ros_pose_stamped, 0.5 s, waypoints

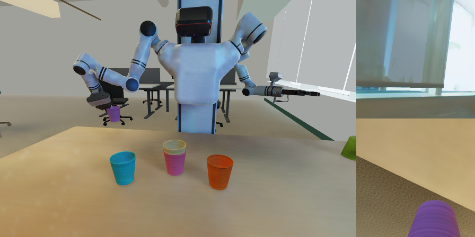R -42 -514 120, -64 -14 -75, 43 -88 -20, 3. L -53 553 232, 62 78 2, 77 -62 14, 63. Camera 835 38 341, -95 -15 -28, -15 99 0
right_pose: {position: {x: -0.0416, y: -0.5139, z: 0.1202}, orientation: {x: -0.904, y: -0.245, z: 0.351, w: 0.017}}
right_gripper: {position: 0.0031}
left_pose: {position: {x: -0.0531, y: 0.5526, z: 0.2322}, orientation: {x: -0.607, y: -0.347, z: -0.664, w: 0.264}}
left_gripper: {position: 0.0629}

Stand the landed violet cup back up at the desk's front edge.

right_pose: {position: {x: -0.0472, y: -0.5051, z: 0.1216}, orientation: {x: -0.919, y: -0.188, z: 0.346, w: 0.004}}
right_gripper: {position: 0.0000}
left_pose: {position: {x: -0.0530, y: 0.5525, z: 0.2321}, orientation: {x: -0.607, y: -0.347, z: -0.664, w: 0.263}}
left_gripper: {position: 0.0641}
